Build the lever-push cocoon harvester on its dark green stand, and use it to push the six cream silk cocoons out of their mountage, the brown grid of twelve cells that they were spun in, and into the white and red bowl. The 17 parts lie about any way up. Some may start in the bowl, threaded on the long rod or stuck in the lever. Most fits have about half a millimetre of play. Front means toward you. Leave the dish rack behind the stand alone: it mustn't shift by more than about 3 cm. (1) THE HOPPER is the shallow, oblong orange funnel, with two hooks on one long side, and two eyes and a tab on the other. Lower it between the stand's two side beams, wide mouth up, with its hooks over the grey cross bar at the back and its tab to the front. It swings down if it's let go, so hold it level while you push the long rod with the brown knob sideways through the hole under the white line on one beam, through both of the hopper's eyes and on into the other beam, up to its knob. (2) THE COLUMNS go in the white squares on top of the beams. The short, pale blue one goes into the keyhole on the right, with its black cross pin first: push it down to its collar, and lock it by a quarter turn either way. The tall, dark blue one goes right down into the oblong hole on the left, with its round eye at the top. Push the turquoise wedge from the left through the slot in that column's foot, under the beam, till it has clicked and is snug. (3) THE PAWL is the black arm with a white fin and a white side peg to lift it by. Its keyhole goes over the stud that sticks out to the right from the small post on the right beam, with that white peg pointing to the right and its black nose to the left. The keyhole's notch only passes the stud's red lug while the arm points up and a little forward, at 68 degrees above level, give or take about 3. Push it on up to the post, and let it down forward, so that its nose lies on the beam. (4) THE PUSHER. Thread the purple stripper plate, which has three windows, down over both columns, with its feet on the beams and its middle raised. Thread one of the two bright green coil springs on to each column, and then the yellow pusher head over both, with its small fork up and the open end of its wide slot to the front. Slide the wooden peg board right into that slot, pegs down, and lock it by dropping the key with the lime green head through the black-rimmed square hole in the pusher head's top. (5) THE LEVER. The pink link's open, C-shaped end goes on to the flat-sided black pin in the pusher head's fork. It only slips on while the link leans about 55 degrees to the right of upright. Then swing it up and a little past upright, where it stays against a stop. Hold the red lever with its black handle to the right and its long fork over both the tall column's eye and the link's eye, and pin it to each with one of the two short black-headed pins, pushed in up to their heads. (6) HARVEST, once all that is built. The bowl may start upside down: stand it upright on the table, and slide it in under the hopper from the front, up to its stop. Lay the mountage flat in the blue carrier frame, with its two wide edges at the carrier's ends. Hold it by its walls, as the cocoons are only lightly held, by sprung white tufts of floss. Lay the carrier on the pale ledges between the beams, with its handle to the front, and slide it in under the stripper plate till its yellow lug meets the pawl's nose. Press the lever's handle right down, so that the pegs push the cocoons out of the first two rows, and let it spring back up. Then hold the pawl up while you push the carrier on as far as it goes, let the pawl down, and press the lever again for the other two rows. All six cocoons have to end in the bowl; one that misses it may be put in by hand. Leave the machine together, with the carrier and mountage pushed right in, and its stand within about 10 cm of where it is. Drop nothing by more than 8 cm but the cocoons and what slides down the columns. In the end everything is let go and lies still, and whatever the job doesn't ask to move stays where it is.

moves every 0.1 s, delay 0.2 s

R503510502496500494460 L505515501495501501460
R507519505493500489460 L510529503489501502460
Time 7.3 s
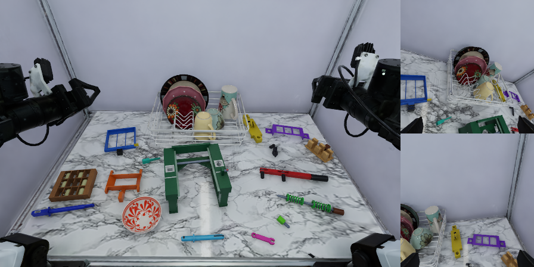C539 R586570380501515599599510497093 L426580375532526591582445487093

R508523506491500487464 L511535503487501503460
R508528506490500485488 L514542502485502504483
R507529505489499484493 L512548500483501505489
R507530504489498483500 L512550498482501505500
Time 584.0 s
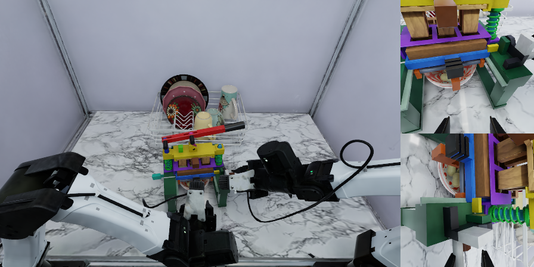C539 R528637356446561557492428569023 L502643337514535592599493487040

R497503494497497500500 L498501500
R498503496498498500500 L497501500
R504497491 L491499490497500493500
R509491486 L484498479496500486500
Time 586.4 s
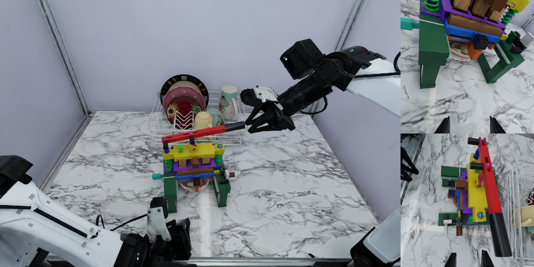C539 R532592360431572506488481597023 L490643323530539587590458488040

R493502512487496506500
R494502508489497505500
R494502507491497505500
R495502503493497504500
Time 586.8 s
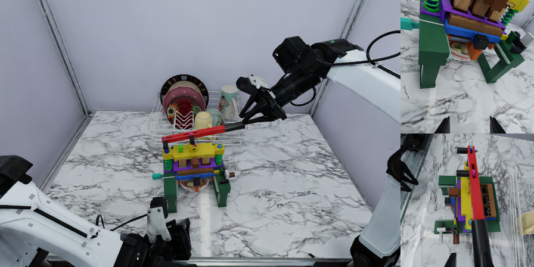C539 R529592369426567497489493599023 L490643323530539587590458488040

R496503503494497503500
R497503503495497502500
R497504505496497501500
R498505506496498501500
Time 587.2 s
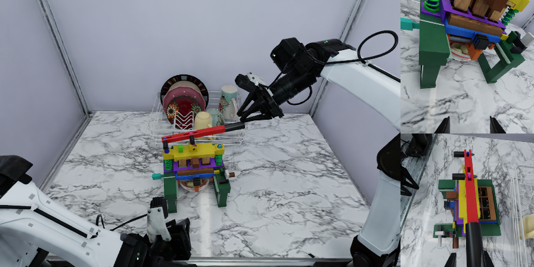C539 R529593371425565494488496599023 L489643323529539587590459488040

R498506506496498501500
R498505503496498501500
R498503501497498501500
R498503498497497501500
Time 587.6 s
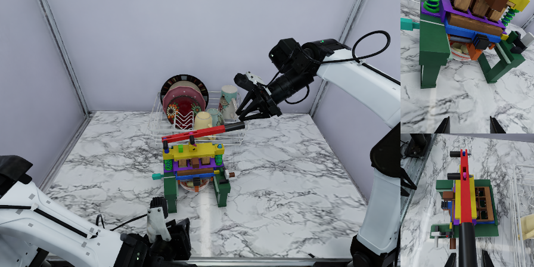C539 R528594373424565494489497599023 L489643323529539587590459488040

R498502498497497501500
R498502498497497501500
R498502498497498501500
R499503498497498500500
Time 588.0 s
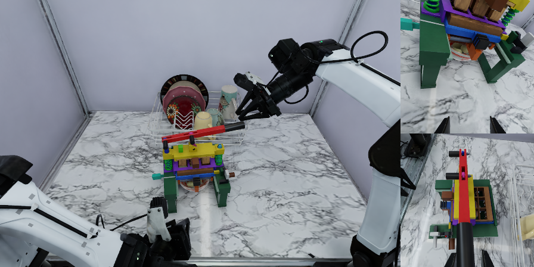C539 R528594374424565493488497599023 L489643323529539587590459488040

R500502498
hold
hold
hold
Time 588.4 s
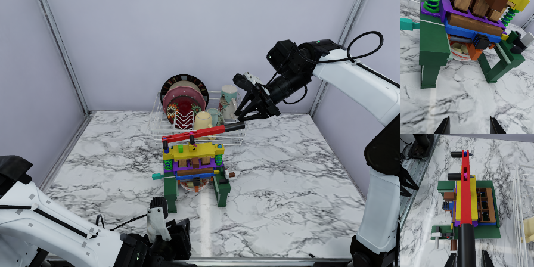C539 R528594373424564490486499599023 L489643323529539587590459488040

hold
hold
hold
R498505500500500500487
R496511500500499500487
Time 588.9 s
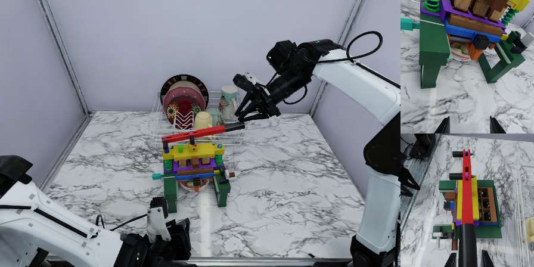C539 R528594373424564490486500599023 L489643323529539587590459488040

R498517501500499500491
R500521502
R502523502
R502521502
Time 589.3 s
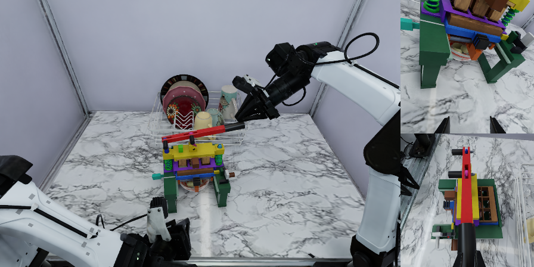C539 R528597373425565489486501599010 L489643323529539587590459488040

R503523501
R502523500504501499500
R502523500504501499500
R501523500504501499500
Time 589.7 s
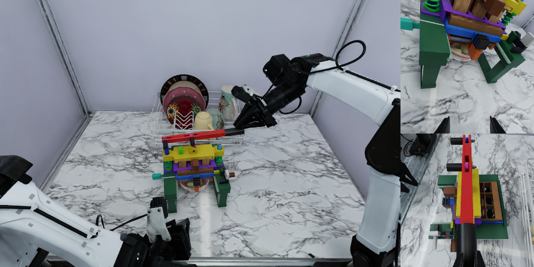C539 R528605374424563487485503599010 L489643323529539587590459488040

R500525500503501498500
R498525499
R498522499
R499519499502501497500
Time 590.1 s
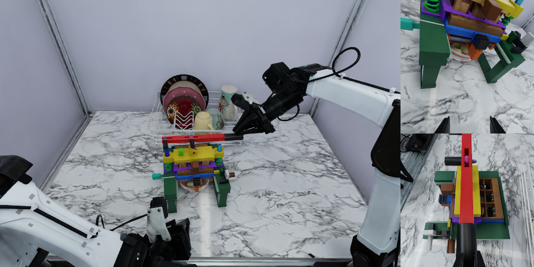C539 R528610374423563488485500599010 L489643323529539587590459488040

R499518498501501497500
R499518497501501497500
R499516496501501497500
R499516496500501497500
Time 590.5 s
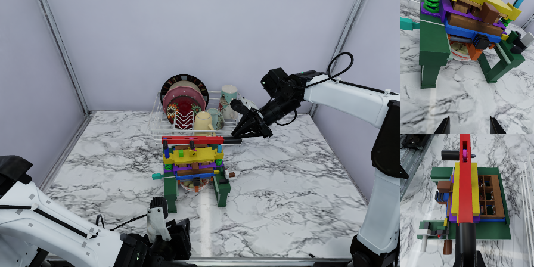C539 R527614375423562489485499599010 L489643323529539587590459488040

R498516496500501497500
R498515495500501496500
R499514495500501496500
R499514495500501496500
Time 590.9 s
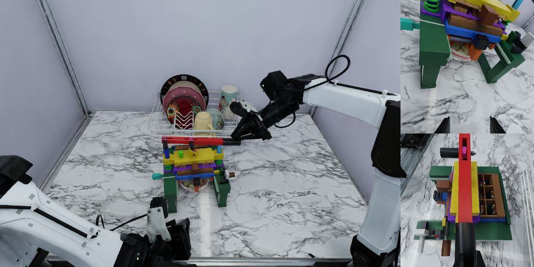C539 R527615375422562489485498599010 L489643323529539587590459488040

R499514495500501496500
R499514495499501496500
R499514495499501495500
R499514495499501495500
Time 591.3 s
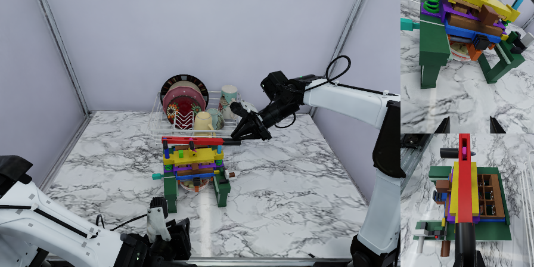C539 R527615375422561489485498599010 L489643323529539587590459488040

R499514496499501495500
R499514495499501495500
R502502497499501495500
R505489498499501495500
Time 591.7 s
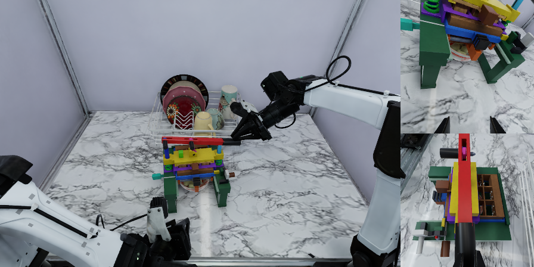C539 R527615375422561490485498599010 L489643323529539587590459488040

R505480498499501495500
R505473498499501495500
R504473496499501496500
R502475495498500495500
